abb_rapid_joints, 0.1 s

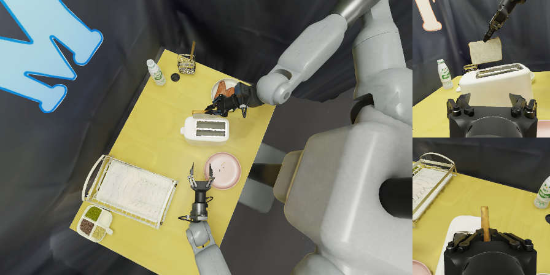R joints 32 22 -81 134 109 -19 45, 458 -110 266, 63 32 -71, 44 -90 -1, 11. L joints 47 -21 25 -102 -35 -26 23, 379 107 176, 38 -90 -20, -92 -34 -19, 80. Camera 364 87 953, 6 -14 -99, -91 -41 0
T_ROB_R: MoveAbsJ [31.8,22.2,-81.5,134.0,109.2,-18.7,44.8], vmax, fine, tool0;
T_ROB_R: g_MoveTo 11.3;
T_ROB_L: MoveAbsJ [47.3,-20.7,25.1,-101.8,-35.3,-26.4,23.2], vmax, fine, tool0;
T_ROB_L: g_MoveTo 80.0;

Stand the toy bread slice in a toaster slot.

T_ROB_R: MoveAbsJ [31.3,23.7,-81.5,135.8,110.8,-16.8,48.7], vmax, fine, tool0;
T_ROB_R: g_MoveTo 10.7;
T_ROB_L: g_MoveTo 79.8;
